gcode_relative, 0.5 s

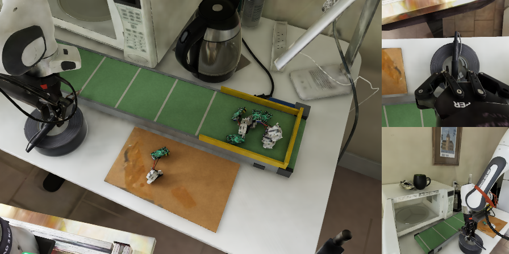R 341 50 67, -24 6 -97, 22 98 0, 43. Camera -52 -413 818, 51 12 -85, 23 -97 0

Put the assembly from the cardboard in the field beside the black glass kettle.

G91 G1 X-5.6 Y-53.1 Z32.3 A-0.6 B-0.7 C-1.9 S66.1
